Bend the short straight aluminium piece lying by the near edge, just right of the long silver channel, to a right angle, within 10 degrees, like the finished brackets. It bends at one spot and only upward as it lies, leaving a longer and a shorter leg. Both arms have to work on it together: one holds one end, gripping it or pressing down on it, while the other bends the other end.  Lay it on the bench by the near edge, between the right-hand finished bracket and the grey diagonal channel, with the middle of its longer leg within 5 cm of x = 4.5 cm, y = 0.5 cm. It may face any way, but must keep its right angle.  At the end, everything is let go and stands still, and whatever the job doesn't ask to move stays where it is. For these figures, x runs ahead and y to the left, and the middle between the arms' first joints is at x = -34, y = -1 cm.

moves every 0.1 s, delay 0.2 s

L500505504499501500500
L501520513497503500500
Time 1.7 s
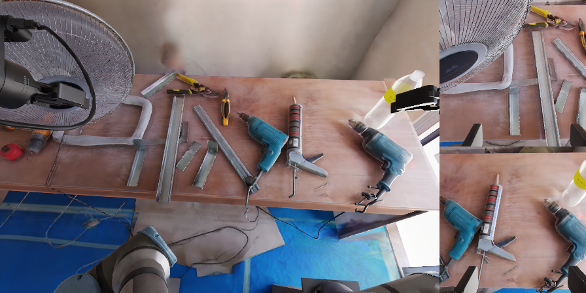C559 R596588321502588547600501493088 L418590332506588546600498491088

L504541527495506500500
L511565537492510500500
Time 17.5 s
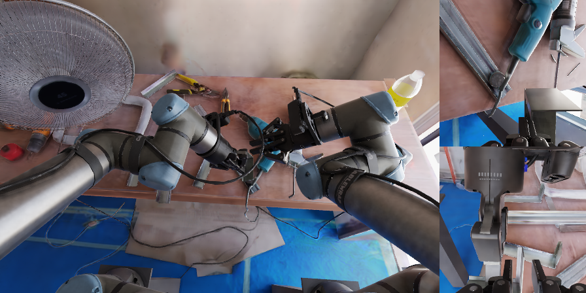C559 R521637329417556506505498600022 L516654320556583494583444495001

hold
hold
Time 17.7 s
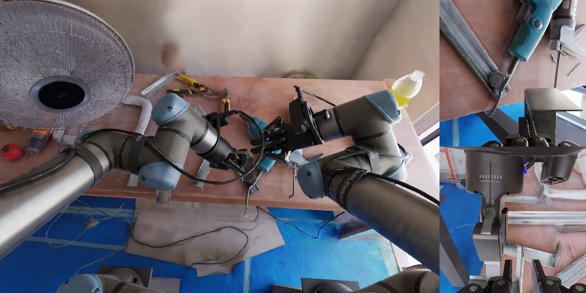C559 R521636329417556506506498600022 L516654320556583494583444495001

hold
L497505500500500502499
L490520502500501509499
L481539505501502517499
L472554508502504524499
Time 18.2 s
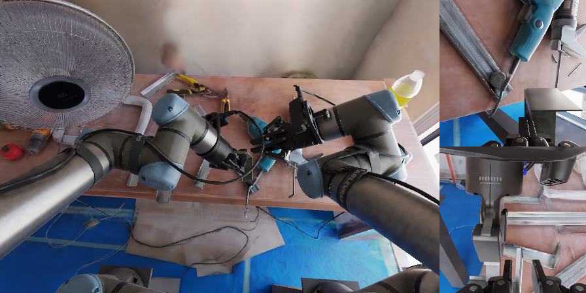C559 R521636329417556506506498600022 L515656320554584494584446494001

L466558511503504528499
L463555512504504530499
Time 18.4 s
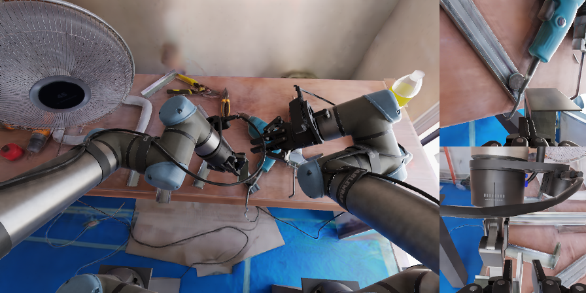C559 R521636329417556506506498600022 L511664321543590494590456493001

L465547513505504528499
L470536511504504522499
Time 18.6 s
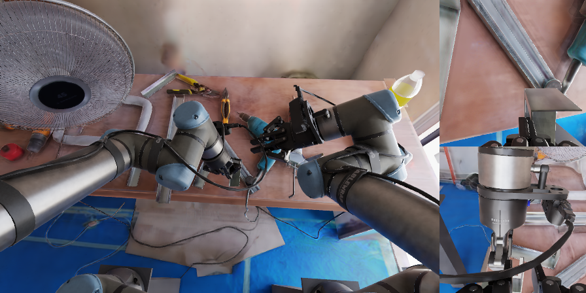C559 R521636329417556506506498600022 L506672323531595494594469490001

L481522508503503514499
L492509504501501506499
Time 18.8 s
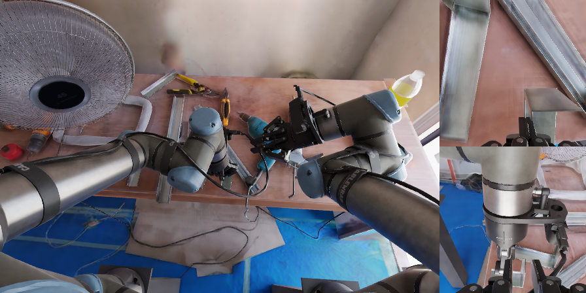C559 R521636329417556506506498600022 L498683326509600498599491486001

L499501501
hold
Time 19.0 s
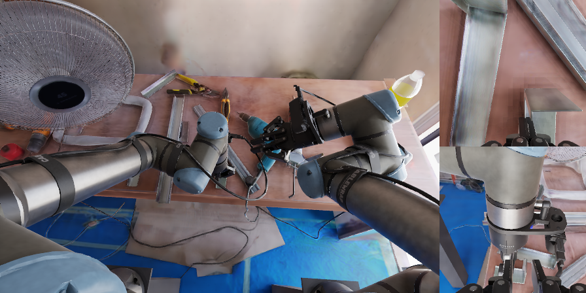C559 R521636329417556506506498600022 L494687327500600499599499484001

hold
hold
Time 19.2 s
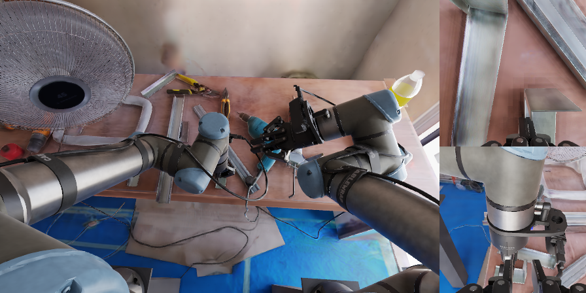C559 R521636329417556506506498600022 L494687327500600499599500484001

L500503500
L500506500
L500507500
L500506500
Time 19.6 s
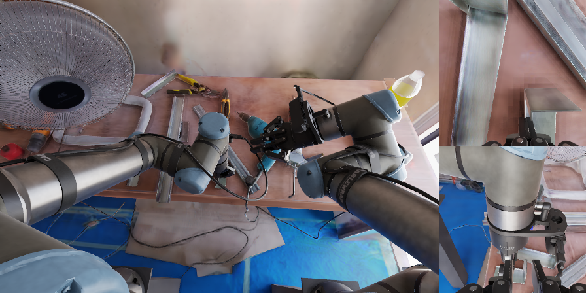C559 R521636329417556506506498600022 L494687327500600499599500484001

L500503500
L500502500
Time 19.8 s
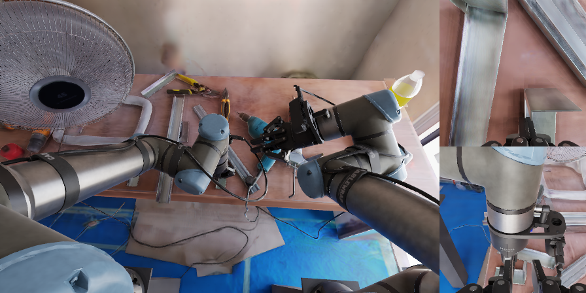C559 R521636329417556506506498600022 L494688327500600499599500484001

L500501500500500500517
L500500500500500500517
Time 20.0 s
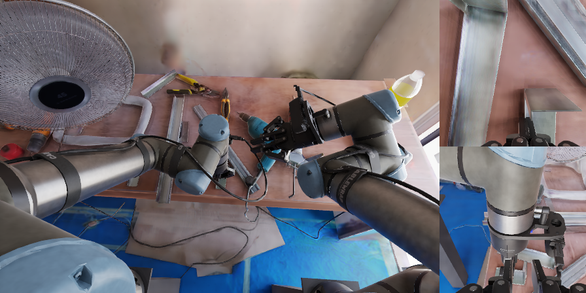C559 R521636329417556506506498600022 L494689327500600499599500484001

L500498499500500500529
L499495498500500500516
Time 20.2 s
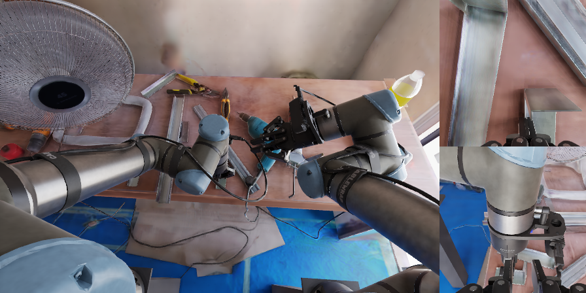C559 R521636329417556506506498600022 L494689327500600499599500484002

L499490498500500500532
L500487498500500500521
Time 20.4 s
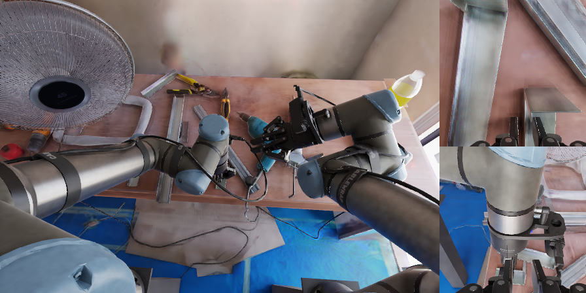C559 R521636329417556506506498600022 L494689327500600499599500484018

L500485498501500500530
L500485498501500500516
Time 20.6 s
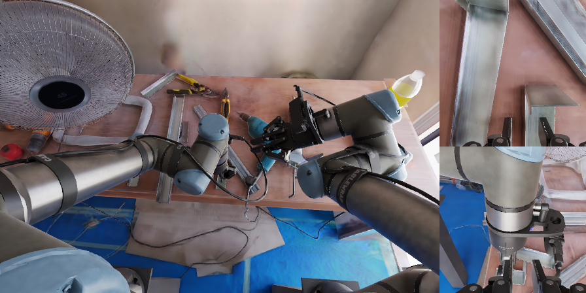C559 R521636329417556506506498600022 L494687326500600499599500485037

L500485497500500500510
L500485497
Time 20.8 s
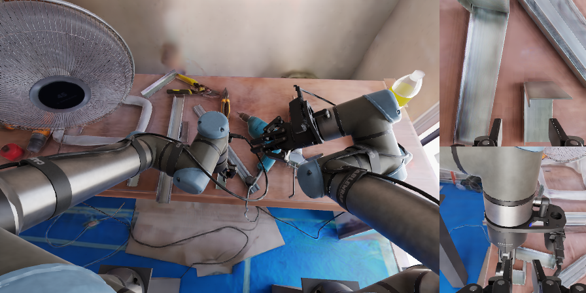C559 R521636329417556506506498600022 L494685326500600499599500485051

L501485497
L500485497
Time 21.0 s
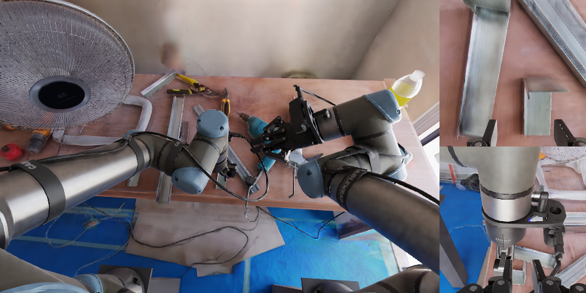C559 R521636329417556506506498600022 L494682326500600499599500485061

L500490498
L500495500
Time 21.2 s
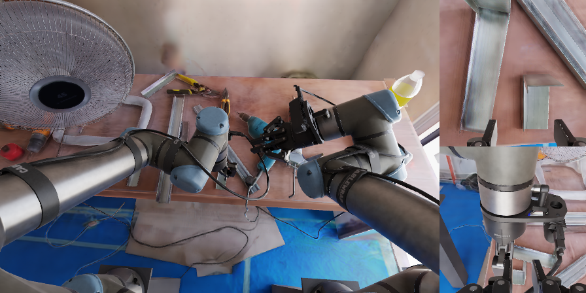C559 R521636329417556506506498600022 L494679325500600499599500485061

hold
hold
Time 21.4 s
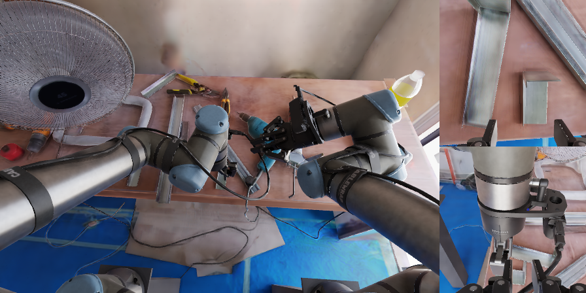C559 R521636329417556506506498600022 L494677324500600499599500485061

hold
hold
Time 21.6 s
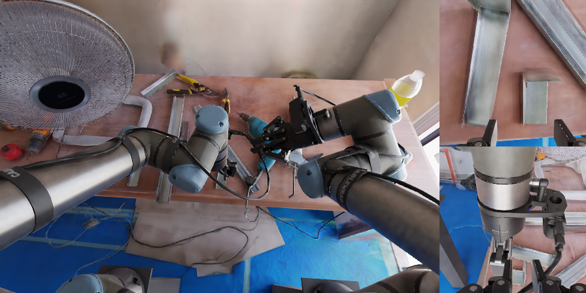C559 R521636329417556506506498600022 L494677324500600499599500485061

hold
hold
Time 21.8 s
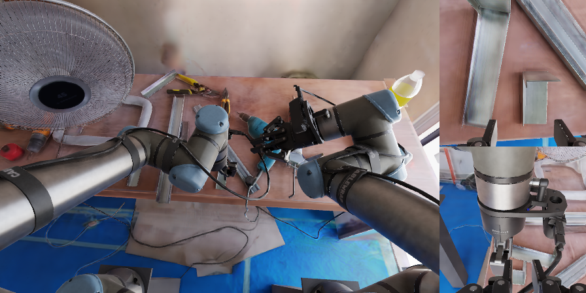C559 R521636329417556506506498600022 L494677324500600499599500485061

hold
hold
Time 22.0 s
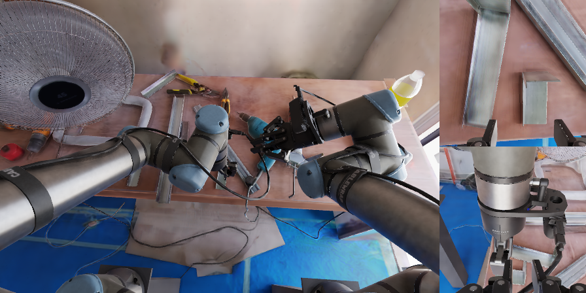C559 R521636329417556506506498600022 L494677325500600499599500485061

hold
hold
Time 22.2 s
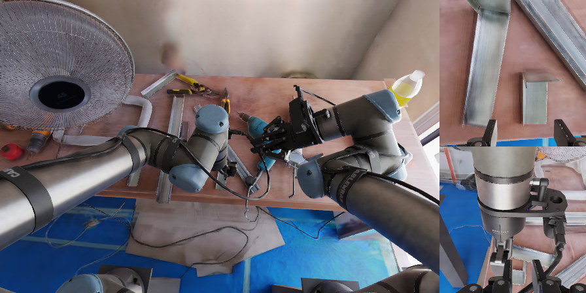C559 R521636329417556506506498600022 L494677325500600499599500485061

hold
hold
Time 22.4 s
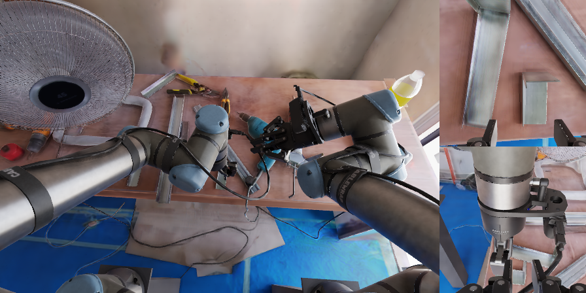C559 R521636329417556506506498600022 L494677325500600499599500485061

hold
hold
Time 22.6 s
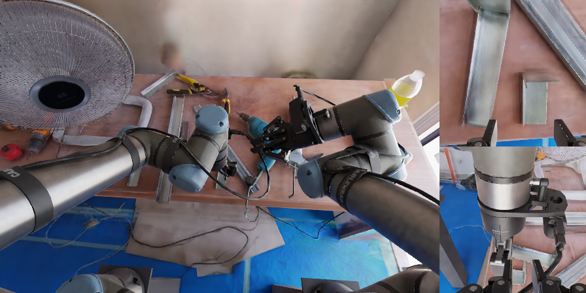C559 R521636329417556506506498600022 L494677325500600499599500485061

done
